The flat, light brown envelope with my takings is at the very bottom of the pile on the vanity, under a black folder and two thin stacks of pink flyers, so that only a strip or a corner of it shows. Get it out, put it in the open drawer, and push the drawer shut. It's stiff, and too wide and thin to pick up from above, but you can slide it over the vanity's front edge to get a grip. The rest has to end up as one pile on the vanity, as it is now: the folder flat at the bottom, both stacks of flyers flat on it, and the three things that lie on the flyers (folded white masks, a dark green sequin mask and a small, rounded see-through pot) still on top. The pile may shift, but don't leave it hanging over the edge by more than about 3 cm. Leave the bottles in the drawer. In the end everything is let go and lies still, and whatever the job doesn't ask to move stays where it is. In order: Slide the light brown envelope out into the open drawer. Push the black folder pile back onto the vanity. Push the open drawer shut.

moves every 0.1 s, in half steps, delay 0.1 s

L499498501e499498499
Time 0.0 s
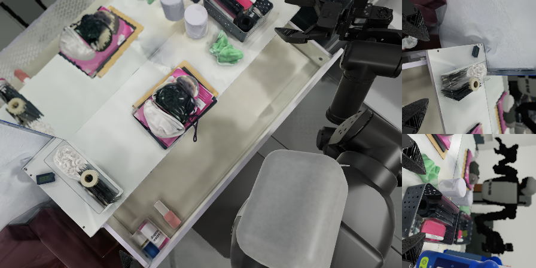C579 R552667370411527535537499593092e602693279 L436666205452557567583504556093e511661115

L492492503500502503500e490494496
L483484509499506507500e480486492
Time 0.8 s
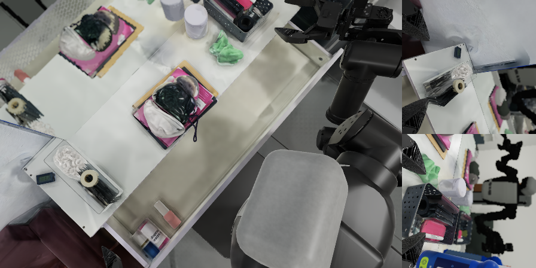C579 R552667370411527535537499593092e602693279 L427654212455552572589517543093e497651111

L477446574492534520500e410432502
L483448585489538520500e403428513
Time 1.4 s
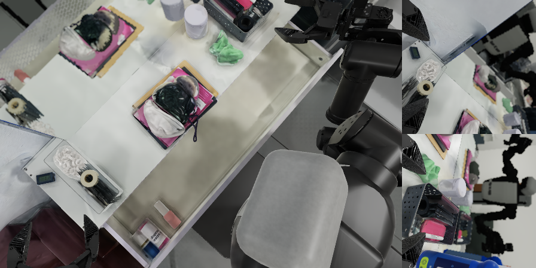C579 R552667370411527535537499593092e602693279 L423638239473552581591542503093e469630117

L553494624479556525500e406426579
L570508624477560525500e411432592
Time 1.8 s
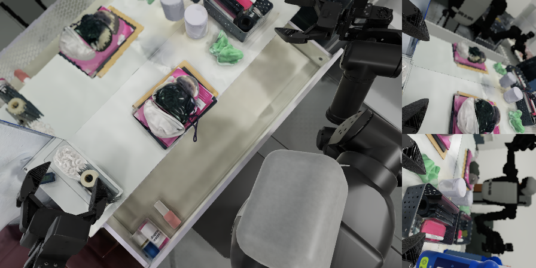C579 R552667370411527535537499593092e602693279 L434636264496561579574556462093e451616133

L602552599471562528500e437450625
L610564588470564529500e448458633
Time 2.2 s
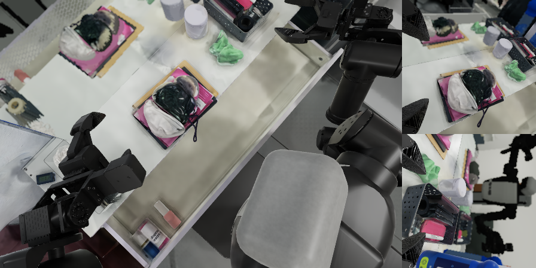C579 R552667370411527535537499593092e602693279 L454646283513577563535556425093e439607158

L605582547468560531500e484484639
L603584534471560530500e497492634
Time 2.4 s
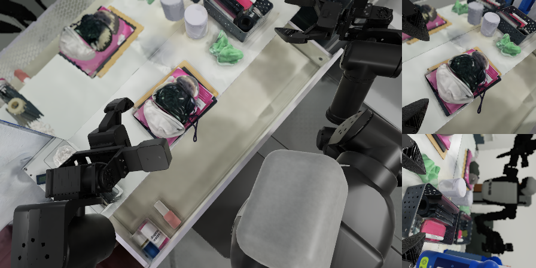C579 R552667370411527535537499593092e602693279 L465654288516585550512549414093e437604171

L594582526473556532500e508498629
L585580517475554532500e516502623
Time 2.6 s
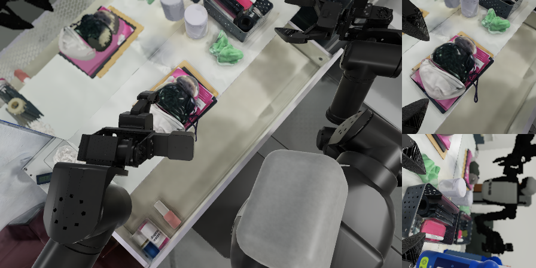C579 R552667370411527535537499593092e602693279 L474662291515591538488540409093e437603185

L578572513477550530500e523506615
L567566508480546530500e528510604
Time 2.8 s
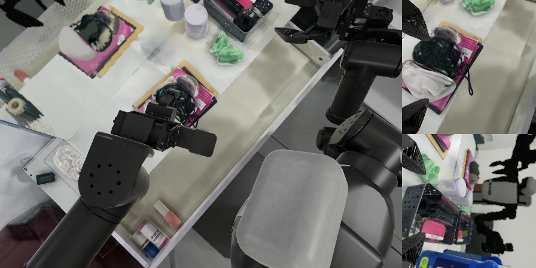C579 R552667370411527535537499593092e602693279 L483669293511595528467530411093e438604197

L560558507484542529500e532512594
L551552504487538526500e533514581
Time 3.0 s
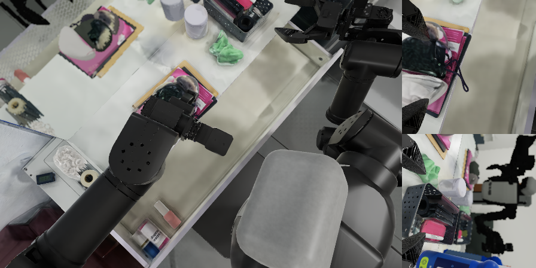C579 R552667370411527535537499593092e602693279 L489675294504598521450520416093e441604206

L543542504488532524500e533514570
L535534503489526520500e530512559
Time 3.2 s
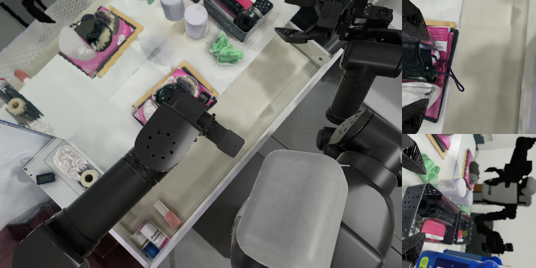C579 R552667370411527535537499593092e602693279 L493680294497599517438511422093e444606214

L530526503493522516500e527510545
L520520502495514511500e518508531
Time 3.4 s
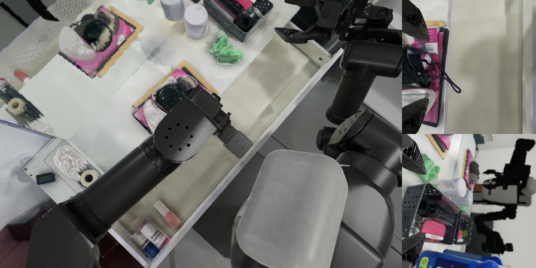C579 R552667370411527535537499593092e602693279 L497683295491599514431504428093e447607219

L511512500497508506500e510504518
L503506500e504502507
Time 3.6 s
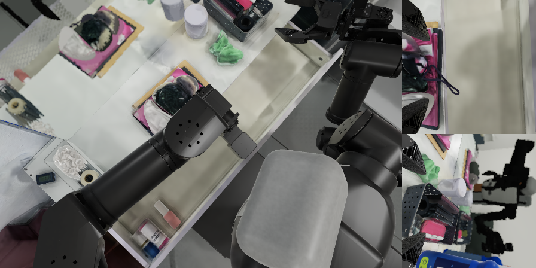C579 R552667370411527535537499593092e602693279 L499684295489598513428501431093e449607222

hold
hold
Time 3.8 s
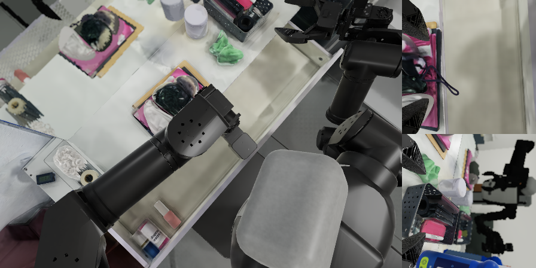C579 R552667370411527535537499593092e602693279 L499684295488598513427501431093e449607223

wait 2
R499500499e501500499
R494498497501498501500e504500498
R489498495503496500500e511498497
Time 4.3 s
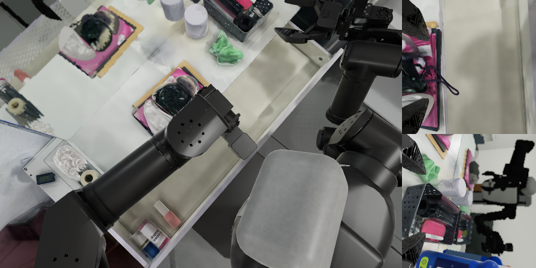C579 R552667370410527535536499593092e603693279 L499685295488598513427501431093e449607222

R483498492504494498500e515496495
R477496489506492500500e522496494
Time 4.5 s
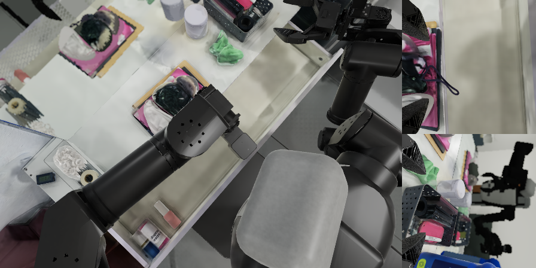C579 R551667369410526534535498594092e604693279 L499685295488598513427501431093e449607222

R470492485506492503500e527494492
R466492481504490501500e531492491
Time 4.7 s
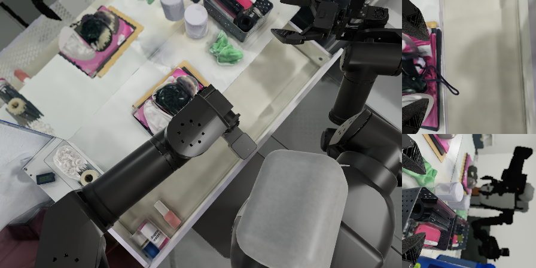C579 R548666368409525532533497594092e606692278 L499685295488598513427501431093e449607222

R461492474506488503500e535490489
R455490469504488504500e538490486
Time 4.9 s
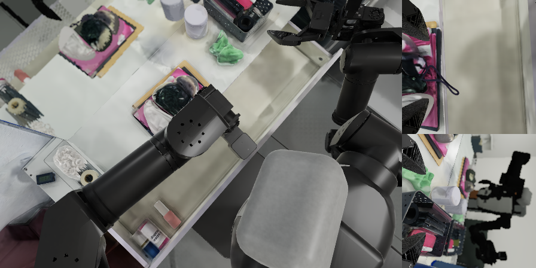C579 R545664366407523530529495596092e609692277 L499685295488598513427501431093e449607222

R454492462502488507500e541488486
R451488456500486508500e543484486
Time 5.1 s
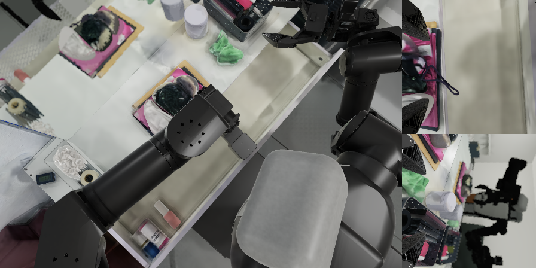C579 R540663363406520526526495597092e613691276 L499685295488598513427501431093e449607222

R449490452496486510500e546482486
R448488448493486513500e546480486
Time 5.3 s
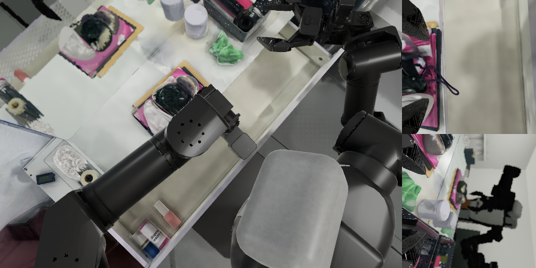C579 R535661359404516522521496598092e617689274 L499685295488598513427501431093e449608222

R450488445489488514500e548478485
R453488442485490516500e548474485
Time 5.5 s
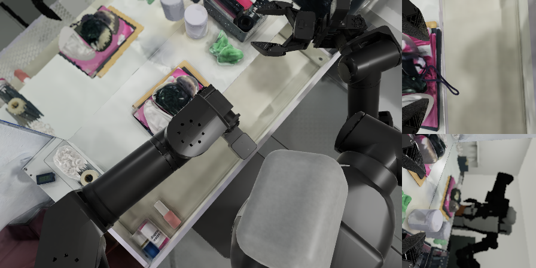C579 R530659354402511517517500599092e622687273 L499685295488598513427501431093e449608222

R457488440481490515500e549472486
R462490442475492515500e548468487
